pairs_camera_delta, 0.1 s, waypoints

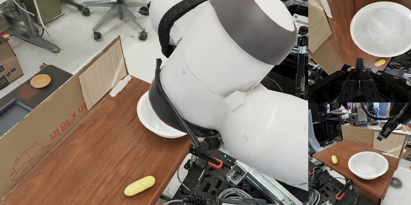R 57 -112 898, -51 77 38, 80 59 -11, 1. Camera 790, 0 -68 -73

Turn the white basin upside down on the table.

position x=+10 y=+3 z=+18 rotation rx=+0.8 ry=-6.4 rz=-0.2 grip=+10
